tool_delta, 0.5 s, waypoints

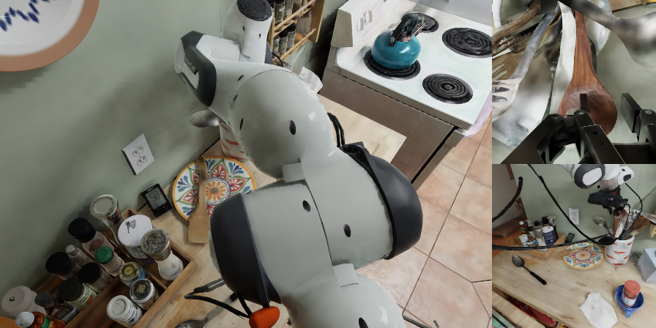R -79 593 704, -27 88 38, -80 1 -60, 38. Camera 866, 0 81 59, 100 0 0

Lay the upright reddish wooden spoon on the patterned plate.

R502501438501500500550
